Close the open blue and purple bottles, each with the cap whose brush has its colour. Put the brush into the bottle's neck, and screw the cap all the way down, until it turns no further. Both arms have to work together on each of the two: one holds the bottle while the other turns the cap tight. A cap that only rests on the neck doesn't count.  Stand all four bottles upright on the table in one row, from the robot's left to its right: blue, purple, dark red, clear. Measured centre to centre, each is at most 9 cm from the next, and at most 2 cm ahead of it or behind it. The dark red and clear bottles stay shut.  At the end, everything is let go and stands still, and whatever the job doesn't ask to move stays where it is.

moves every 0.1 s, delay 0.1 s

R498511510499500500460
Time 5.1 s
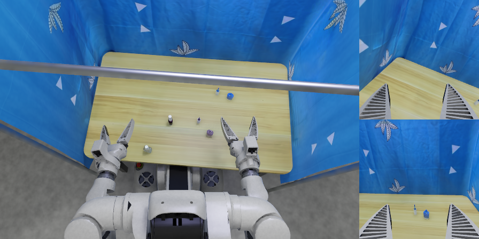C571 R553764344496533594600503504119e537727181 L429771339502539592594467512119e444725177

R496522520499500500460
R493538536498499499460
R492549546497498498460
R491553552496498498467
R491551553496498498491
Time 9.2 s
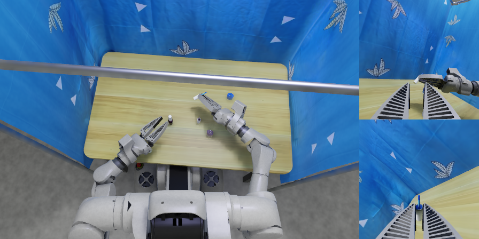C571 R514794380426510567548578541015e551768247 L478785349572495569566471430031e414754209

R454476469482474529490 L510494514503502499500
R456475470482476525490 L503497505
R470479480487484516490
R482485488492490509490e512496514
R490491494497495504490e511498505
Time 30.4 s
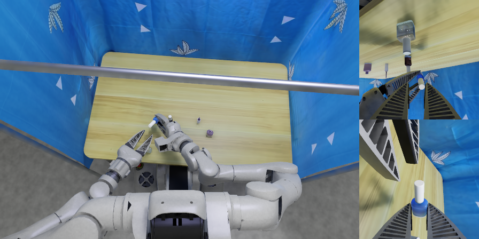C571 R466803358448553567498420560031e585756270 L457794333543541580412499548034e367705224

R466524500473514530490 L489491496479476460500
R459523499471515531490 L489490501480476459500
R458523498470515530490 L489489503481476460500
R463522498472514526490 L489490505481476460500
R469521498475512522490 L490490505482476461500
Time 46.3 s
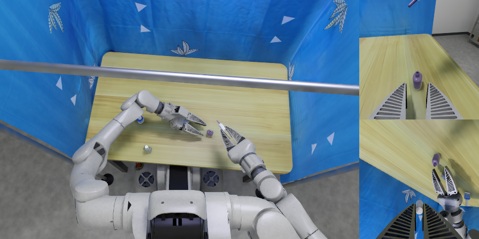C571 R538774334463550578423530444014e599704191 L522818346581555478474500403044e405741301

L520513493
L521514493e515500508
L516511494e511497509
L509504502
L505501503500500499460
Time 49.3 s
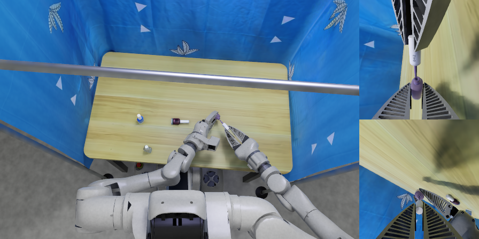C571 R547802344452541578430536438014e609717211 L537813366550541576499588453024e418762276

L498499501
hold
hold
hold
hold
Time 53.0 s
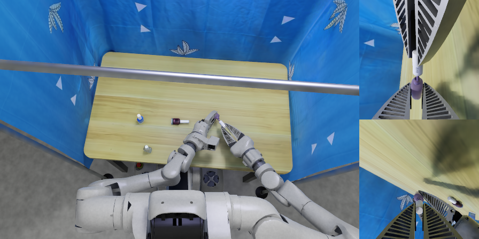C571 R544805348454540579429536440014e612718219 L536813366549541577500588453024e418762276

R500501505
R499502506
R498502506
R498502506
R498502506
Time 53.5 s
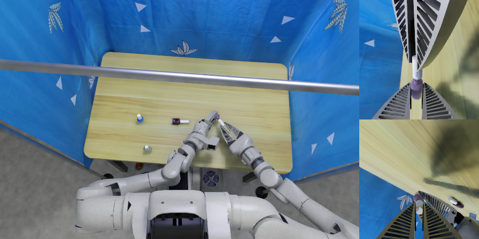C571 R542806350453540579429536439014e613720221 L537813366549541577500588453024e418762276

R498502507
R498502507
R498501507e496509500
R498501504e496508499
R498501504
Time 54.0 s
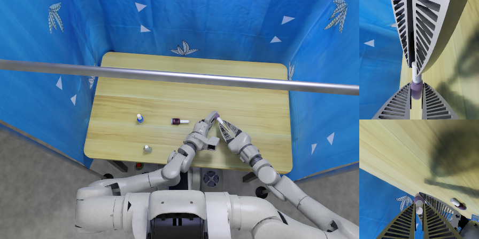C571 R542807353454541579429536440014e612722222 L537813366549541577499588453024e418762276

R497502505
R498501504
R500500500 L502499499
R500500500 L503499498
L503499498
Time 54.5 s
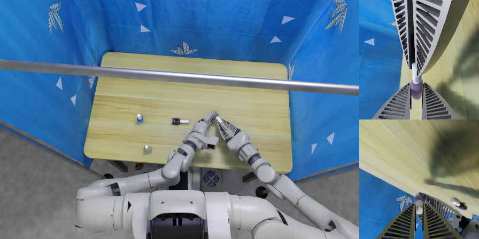C571 R540807354453540579429536440014e611725222 L536813367548542577500588453024e418762276

L503499498
R500500500490509518490 L503499498
R501500500480518536490 L503499498
R501498499476522543490 L504498498
R501498499476522543490 L503498499
R500499499477522543490 L502499500
R499499500477522542490
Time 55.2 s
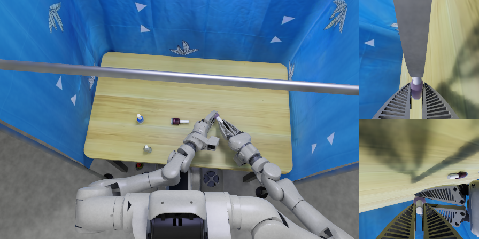C571 R541807354453540579412471463014e607729217 L536813366549541577500588453024e418762276

R498500501476521542490
R498500500476521543490
R499499500476521543490
R499500500476521543490
R499500500476521543490
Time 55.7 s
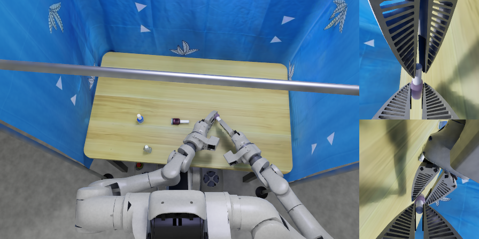C571 R541807354454540579466410526014e599735211 L536813366549542577500588453024e418762276

R500500500500500500490
R500500500500500500490
R501499499496503507490
R501500499497502504490
hold
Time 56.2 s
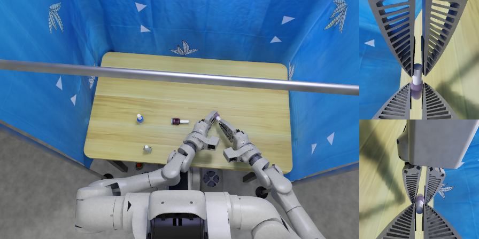C571 R541807354454540579492409541014e595738210 L536813366549541577500588453024e418762276

hold
hold
hold
R500501499500500500506
hold
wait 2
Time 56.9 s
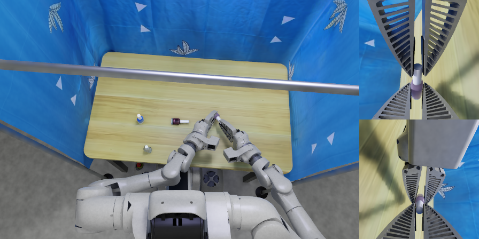C571 R541807354454540579492409541014e594739210 L536813366549541577500588453024e418762276

hold
R500500499490509518500
R500500499480518535500
R500500500477521541500
R501500501477521541500
R501500501476521542500
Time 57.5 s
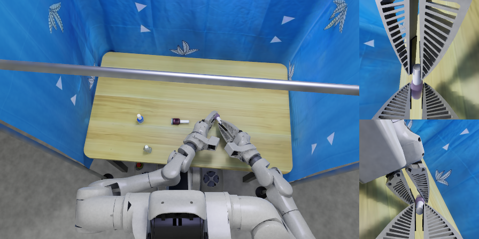C571 R541807354454540579543432559015e588742207 L537813366549542577500588453024e418762276

R502501501476521542500
R501502501486513524500
R501502500496504506500
hold
hold
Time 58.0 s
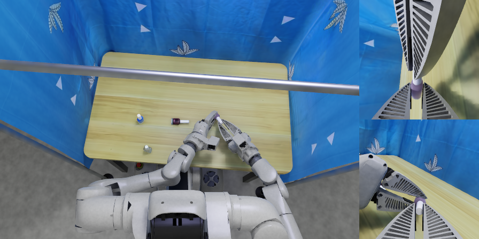C571 R542807354454540579577474558014e580746204 L537813366549542577499588453024e418762276

hold
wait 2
R500501500499500500522
R500501500499500500522
R500500501500500500514
hold
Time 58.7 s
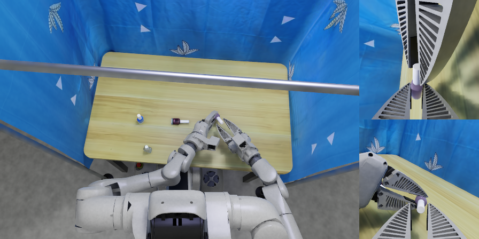C571 R542808354454541579578475558033e580746204 L537813366549541577500588453024e418762276

hold
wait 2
R506494490 L489504508497498497490
R512490480 L479508516493496493490
R510475471496508506500 L457508510486493485490
R508461468492516512500 L441506501481491479490
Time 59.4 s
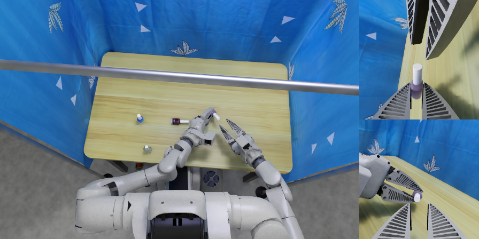C571 R545805352454540580578474557035e580744202 L533813371549542577506586449024e416761275

R501454474490519514500 L432505491480490479490
R497453481490519513500 L432506483479490481490
R497463488494513509500 L433506479479489481490
R499477490497507505500 L435507477479489482490e465477450
R502492494498504502500 L437510475479489482490
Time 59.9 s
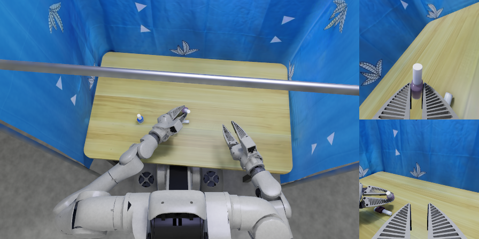C571 R545781342469541586594498535035e568731185 L495812371551547572551551430024e390752255

R501499497 L440512473478489481490
R502503498 L448516475479489483490
R501502498 L455520477480489484490
R500503498e505497500 L472528483484491488490
R500502498e506497500 L485532488488493492490
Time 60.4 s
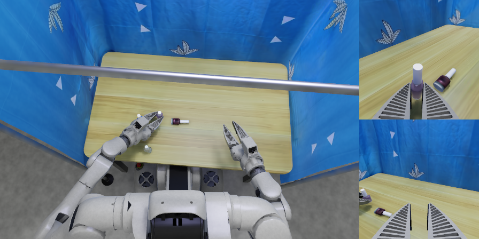C571 R546779341471542586595500532035e567729183 L468816364553553566574508434024e382743237

L495524493493497496490
L498517496497499498490
L501508498499500499515e505504498
L501503499500500500515
L500502499500500500514
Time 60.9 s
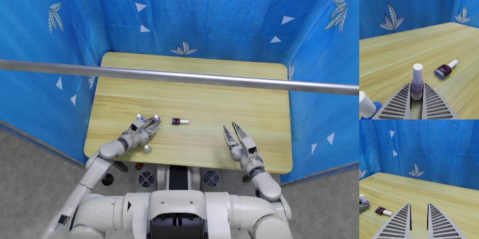C571 R546780341471542586595500532035e568729183 L465824361553555564577498437029e384745235

L499503498
L499503498
L500502498
L500502498
L500501499
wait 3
R491510506498494499500 L493489493
R481520512497488499500 L486477486
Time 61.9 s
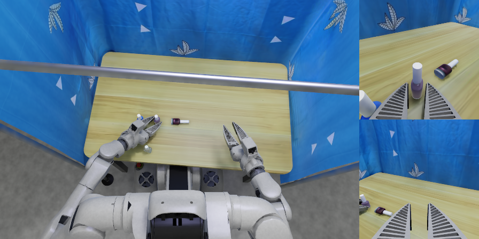C571 R546780341471542586595500532035e568729183 L465824361553555564577498437037e384745234

R466534522495474496500 L477462474501495499500
R457542529493463494500 L471452465502490498500
R460541533493459491500 L470450460503484496500
R463536533495459490500 L470451460504481495500
R473529532497463490500 L469449464504481495500
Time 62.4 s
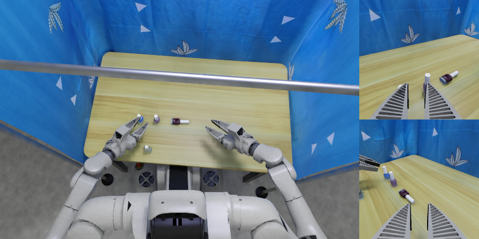C571 R527799348438554557569502573035e593744215 L451802352544550574586502448037e382733213

R482519534500469491500 L468450468504483496500
R484516535503472491500 L477464476503489497500
R480515534503473492500 L485476483501493498500e519477471
R481508530504484495500 L494489492500497499500e510490487
R482502526504493498500 L500496497
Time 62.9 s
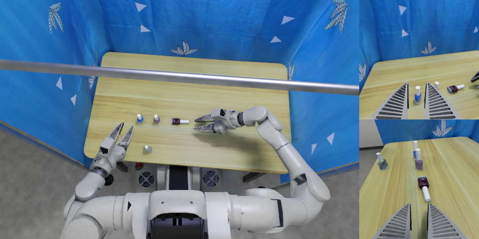C571 R511817355426567510515502599035e598749264 L437780339526543587596500471037e394716186

R488503509502497499500
R496500504
hold
hold
hold
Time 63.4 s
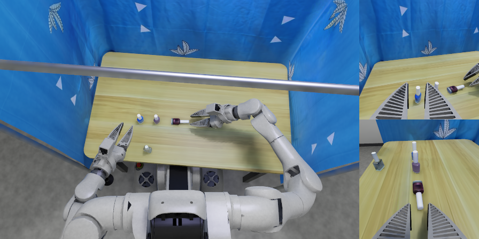C571 R507818359426567508511499599035e594751270 L437780339526543587596500471037e395715185

hold
hold
hold
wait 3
R492506501
R486511501
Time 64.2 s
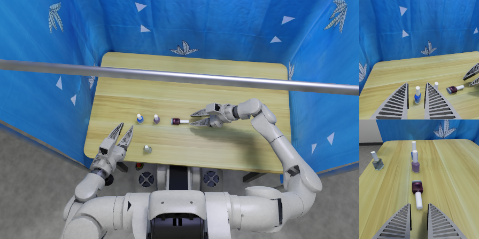C571 R506818359427568509511499599035e593751271 L437780339526542587596500471037e395715185

R482514502
R482516503
R487512502
R492507502
R496504501499500501465
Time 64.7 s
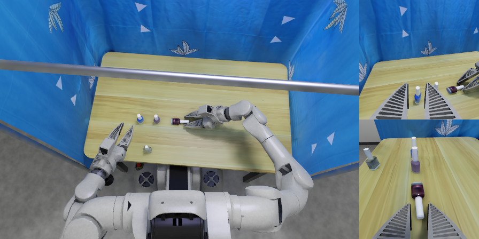C571 R499824360427567509510499599035e588754272 L437780339526543587596500471037e395715185

R499502500499500501465e503498503
R500501499500500500485e504497501
R502500501500501499487
R501500500499500500487
R502502499499500500487
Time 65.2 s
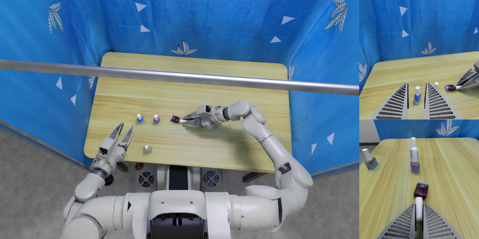C571 R498825360426567508510499599013e588754273 L437780339526543587596500471037e395715185

hold
hold
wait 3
R500500499500500500514
hold
hold
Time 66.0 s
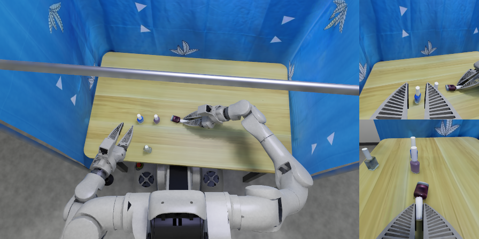C571 R498825360426567508510499599019e588754273 L437780339526543587596500471037e395715185

R500500500500500500491
R500500500500500500489
R500500500500500500494
hold
hold
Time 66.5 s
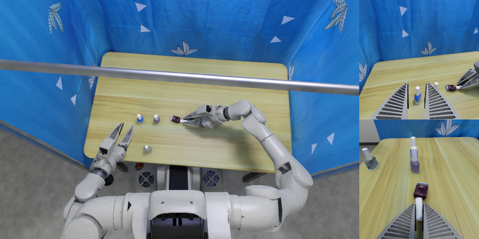C571 R498825360426567508510499599014e588754273 L437780339526543587596500471037e395715185

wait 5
R500500500500500500520
R500500500500500500520
R500500500500500500511
hold
hold
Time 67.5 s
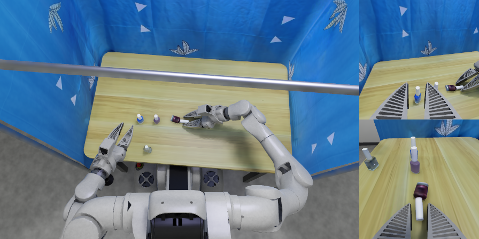C571 R498825360426567508510499599033e589753273 L437780339526543587596500471037e395715185

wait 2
R505487499
R509473499
R509476499514488496500
R505485498528476491500
R501490498534469489517
R498491501536466489517
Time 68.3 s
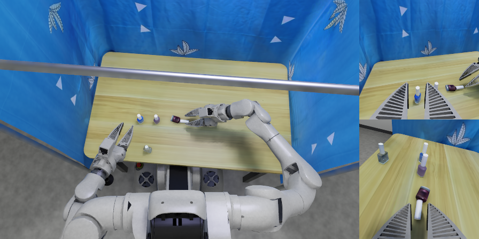C571 R501817359429570510488475596036e594750273 L437780339526543587596500471037e395715185

R496491503535465489510
R496491503535464488500
R496492505534463488500
R495493503533462488500
R495493504532462487500
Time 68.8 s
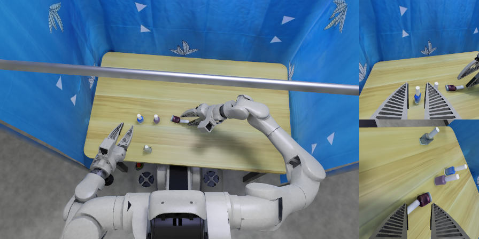C571 R499815359437577513432438540049e596745279 L437780339526543587596500471037e395715185

R493493503530461487500
R492492503529461487500
R492492503528461487500
R492494502524463488500
R493495502521466489500
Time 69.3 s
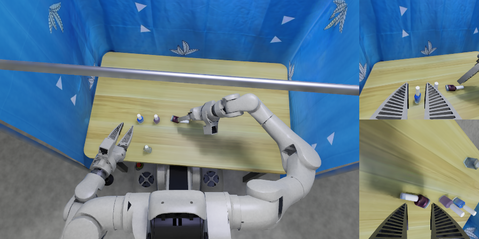C571 R496814359446583514421456457049e593742289 L437780339526543587596500471037e395715185

R494495503519469490500
R494495502518471491500
R496496505517472491500e509474519
R497496507517472491500e510470520
R498491517514480494500
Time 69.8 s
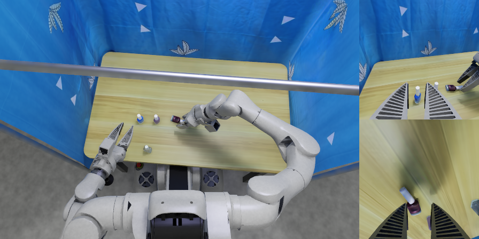C571 R493816356453588512455487412049e592736297 L437780339526543587596500471037e395715185

R496493515509488496500
R498496510505495498500
R498496506503499500500
R499497505
R500498505
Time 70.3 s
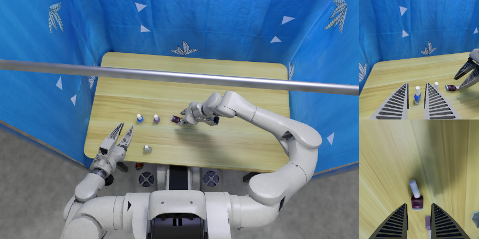C571 R492815358455588514469499405049e593731301 L437780339526543587596500471037e395715185

R500498504
R501498504
R500499503
R500500502
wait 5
R495508503
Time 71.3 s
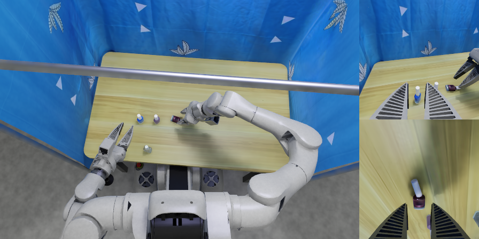C571 R492815359455588515468500405049e592732301 L437780339526543587596500471037e395715185

R490517505
R487524502
R486525501
R490519500
R493513499
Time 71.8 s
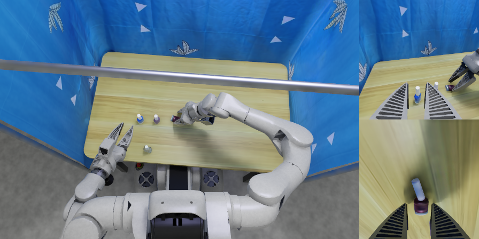C571 R488823362455588516468500405049e588735302 L437780339526543587596500471037e395715185

R497507499499499500490
R499503498499499500490
R500501498499500500494
hold
hold
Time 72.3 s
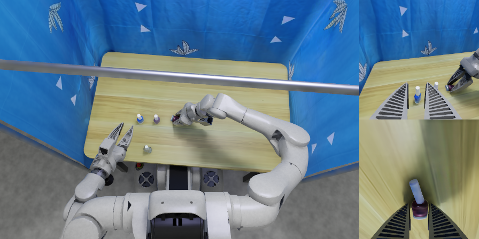C571 R487825362455588515468499405038e587736302 L437780339526543587596500471037e395715185

hold
hold
hold
hold
hold
hold
R500500499500500500492
R500500499500500500492
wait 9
R500500500500500500468
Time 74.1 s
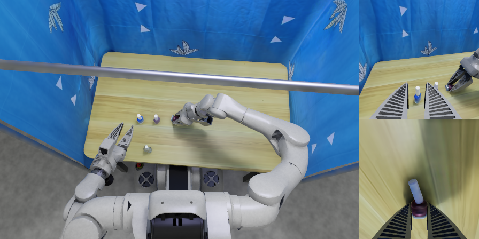C571 R486825362455588514468499405033e587736302 L437780339526543587596500471037e395715185

R500500500500500500468
R500500500500500500469
R500500500500500500469
R500500500500500500469
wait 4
R500496500 L504501497495500497500
R500492500 L508501493490501494500
R500482502498504498490 L511500491486502493500
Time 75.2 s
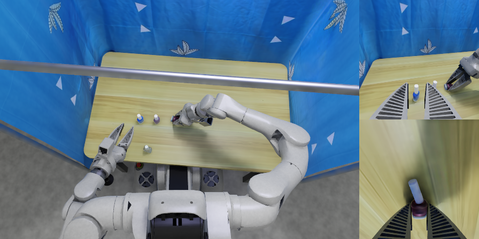C571 R486825361455588514468499405032e586736303 L438780338528546584596495471037e395716186

R500474503496508497490 L513499489483502492500
R497475500494511494490 L512498491484501493500
R497481497492512491490e464495527 L509498495486501495500
R495489492491511492490e472485528 L506497499489501497500e481521534
R497484504495511493490 L503497501491500498500e472506535
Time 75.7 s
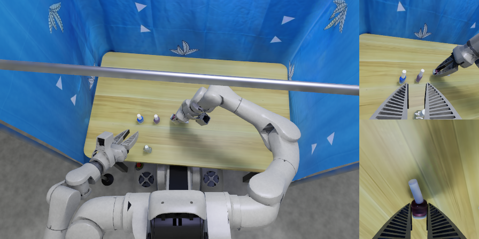C571 R486815359466593511452493412032e577736310 L444781332537563568593473475037e391724195

R497482508496514495490 L502500500491500499500
R495484503495516497490e494482514 L502501499490500500500
R492481502495524501490e509478510 L502502501488499500500e460470543
R491474507495532502490 L502503502487498500500e458458550
R492477504494537503490 L503509505490499500500
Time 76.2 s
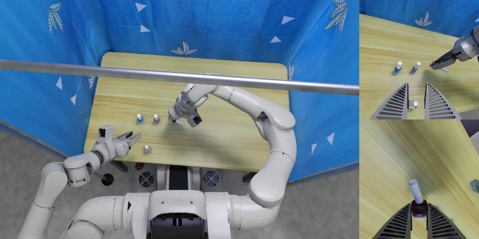C571 R483807358474596509427486433032e573728316 L447781330539574555592465482037e376721212

R489482499493539504490 L504513508495499501500
R488488494493538507490e517502490 L502506508
R487491492494537509490e519503488 L500499506
R487491494495537513490 L499499503
R486494491495538517490 L499499503
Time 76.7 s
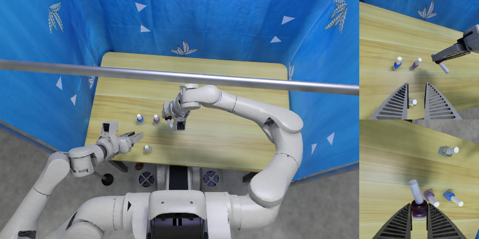C571 R477799357471594516404471494032e580730312 L448785331538578549592464485037e369713222

R485500489495539521490 L499499503e497493502
R484502487495540524490e520526459 L499499502e497492502
R483505484493540529490e518530449
R482504487493542533490
R483512483491539534490
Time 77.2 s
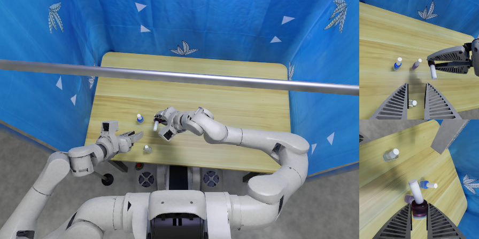C571 R467796353449578536443438555032e588743292 L448784332538578550592464486037e368712223

R482517480490535534490
R483522477489527528490
R484525476489520522490
R488519484491513514490
R491515487493508508490
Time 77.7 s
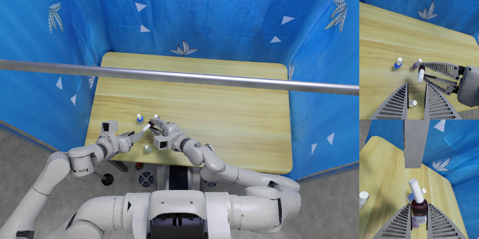C571 R460800349438557554507435576032e584759259 L448784332538578550592464486037e368712223

R496506496497504503490
R500503499 Le498495502
R502501501 Le498495502
Re498501495
R501501501
